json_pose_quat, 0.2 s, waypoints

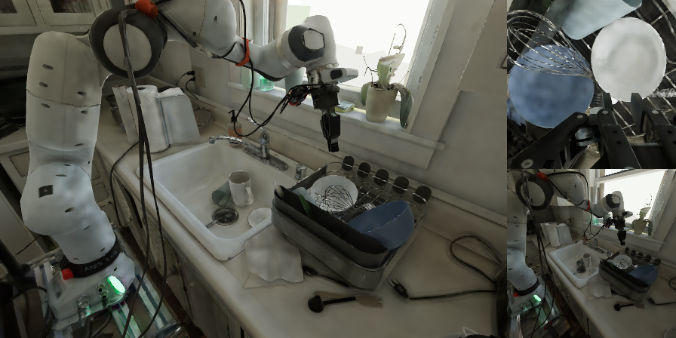R 598 -300 244, -19 -45 -87, 67 59 -45, 21. Camera 4 -594 575, 58 61 -54, 72 -69 0
{"arm": {"position": [0.598, -0.300, 0.244], "rotation": [0.002, 0.376, 0.892, -0.251], "gripper": 0.021}}

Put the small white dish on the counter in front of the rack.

{"arm": {"position": [0.628, -0.282, 0.196], "rotation": [0.008, 0.433, 0.870, -0.235], "gripper": 0.044}}
